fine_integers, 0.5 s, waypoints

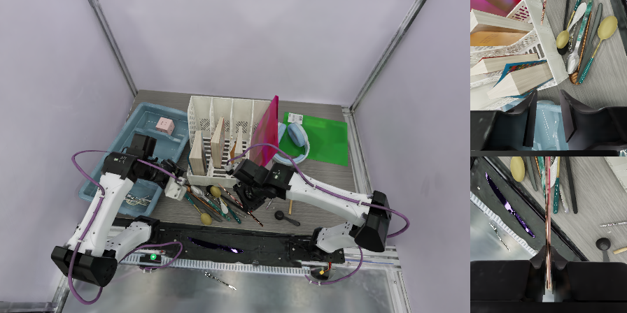R 98 -33 167, 9 38 -92, 70 -68 -21, 5. L 176 195 221, 18 -67 -72, -78 35 -52, 32. Camera -185 -2 978, 51 2 -86, 7 -100 2
9829,-3321,16748,-25953,-10355,-3336,548,17649,19461,22106,12999,-24397,10857,3192

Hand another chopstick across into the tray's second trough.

11566,3203,19543,-23985,-11782,-2763,0,14691,16941,22564,11020,-24638,11922,3220
